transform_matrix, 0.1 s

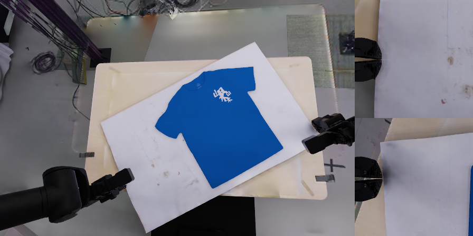R 446 -451 20, 24 -5 -97, 86 48 18, 0. L 202 324 20, 7 -8 -99, -88 -48 -3, 0. Camera 297 -3 881, 20 12 -97, 2 -99 -12
right matrix: -0.461 0.856 0.237 0.446 0.873 0.485 -0.054 -0.451 -0.161 0.182 -0.970 0.020; gripper: 0.000
left matrix: 0.478 -0.875 0.072 0.202 -0.872 -0.483 -0.078 0.324 0.102 -0.025 -0.994 0.020; gripper: 0.000

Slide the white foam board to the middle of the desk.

right matrix: -0.450 0.870 0.202 0.434 0.886 0.464 -0.022 -0.432 -0.113 0.169 -0.979 0.019
left matrix: 0.453 -0.888 0.079 0.219 -0.884 -0.459 -0.089 0.333 0.116 -0.029 -0.993 0.022
